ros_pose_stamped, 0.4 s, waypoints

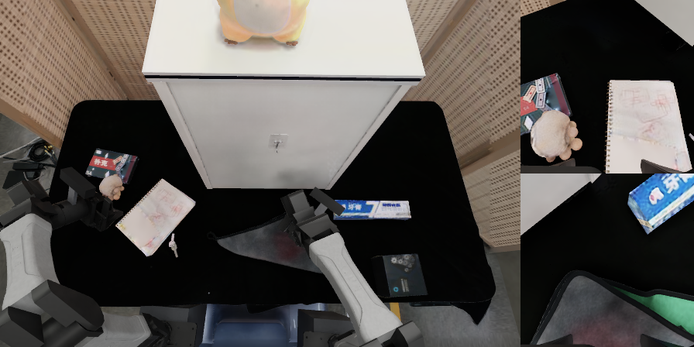R 286 -121 70, 29 -16 -94, -56 -83 -3, 74. L 325 427 103, 58 -41 -70, -54 -84 4, 74. Camera 149 -8 901, 37 1 -93, 7 -100 1
right_pose: {position: {x: 0.2864, y: -0.1207, z: 0.0699}, orientation: {x: 0.942, y: -0.289, z: 0.164, w: 0.035}}
right_gripper: {position: 0.0740}
left_pose: {position: {x: 0.3250, y: 0.4270, z: 0.1033}, orientation: {x: 0.888, y: -0.250, z: 0.364, w: 0.128}}
left_gripper: {position: 0.0740}

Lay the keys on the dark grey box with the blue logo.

right_pose: {position: {x: 0.2512, y: 0.0363, z: 0.0702}, orientation: {x: 0.969, y: -0.068, z: 0.237, w: 0.006}}
right_gripper: {position: 0.0739}
left_pose: {position: {x: 0.3248, y: 0.4269, z: 0.1033}, orientation: {x: 0.888, y: -0.250, z: 0.364, w: 0.128}}
